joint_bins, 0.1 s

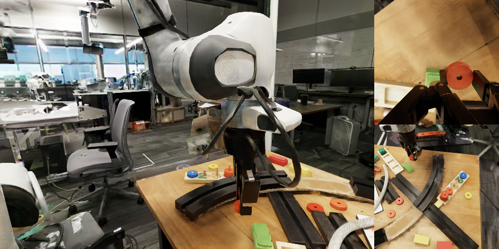R joints 1 -2 -10 -156 0 157 35, 402 -64 83, 1 1 -100, 70 72 1, 36. Camera 83 -277 338, 62 75 -23, 77 -64 -3

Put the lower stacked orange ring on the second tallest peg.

131 132 130 133 129 127 132 78
